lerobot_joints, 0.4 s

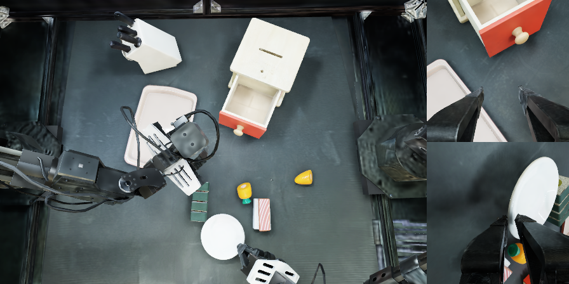R joints 45 23 19 -55 53 23, -206 -74 45, 36 54 -76, 36 67 65, 6. L joints -14 9 29 65 42 -96, 27 24 114, 49 -55 -68, -79 -61 -8, 36. Camera -98 -3 701, 21 -1 -98, -2 -100 1
{"right_j1.pos": 45.1, "right_j2.pos": 23.2, "right_j3.pos": 18.7, "right_j4.pos": -55.0, "right_j5.pos": 53.2, "right_j6.pos": 23.2, "right_grip.pos": 9, "left_j1.pos": -14.1, "left_j2.pos": 8.6, "left_j3.pos": 29.1, "left_j4.pos": 64.7, "left_j5.pos": 42.0, "left_j6.pos": -96.2, "left_grip.pos": 56}

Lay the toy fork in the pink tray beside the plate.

{"right_j1.pos": 31.5, "right_j2.pos": 23.9, "right_j3.pos": 9.4, "right_j4.pos": -51.0, "right_j5.pos": 60.7, "right_j6.pos": 17.5, "right_grip.pos": 0, "left_j1.pos": 12.2, "left_j2.pos": -24.4, "left_j3.pos": 63.3, "left_j4.pos": 73.2, "left_j5.pos": -1.4, "left_j6.pos": -71.3, "left_grip.pos": 58}
